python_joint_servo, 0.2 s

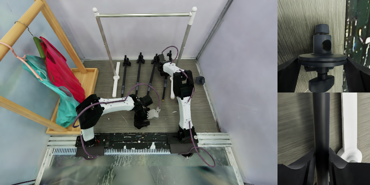R joints 11 134 105 -33 32 13, 524 -277 25, 48 -43 -76, -25 -90 35, 20. L joints -64 109 73 -45 24 28, 104 -28 36, -32 -30 -90, -95 11 30, 74. Camera -111 -19 849, 49 0 -87, -3 -100 -1
right.servo_j([0.199, 2.347, 1.832, -0.581, 0.551, 0.230])
right.gripper.move(0.020)
left.servo_j([-1.122, 1.902, 1.272, -0.792, 0.421, 0.492])
left.gripper.move(0.074)

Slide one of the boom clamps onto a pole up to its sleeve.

right.servo_j([0.199, 2.352, 1.863, -0.624, 0.540, 0.236])
right.gripper.move(0.000)
left.servo_j([-1.125, 1.879, 1.277, -0.806, 0.416, 0.492])
left.gripper.move(0.032)
